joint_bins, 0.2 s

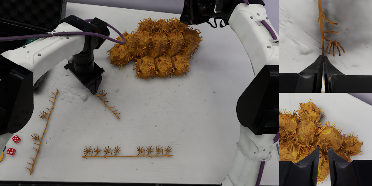R joints 1 125 117 -35 -18 -15, 576 -247 182, 69 33 -64, 42 -91 -2, 17. L joints -30 141 121 -71 -2 -72, 387 48 18, 0 3 -100, 67 -74 -2, 3. Camera 3 1 717, 47 -14 -87, -5 -99 13

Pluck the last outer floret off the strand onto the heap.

128 128 127 129 128 128 6 128 127 130 125 128 128 61
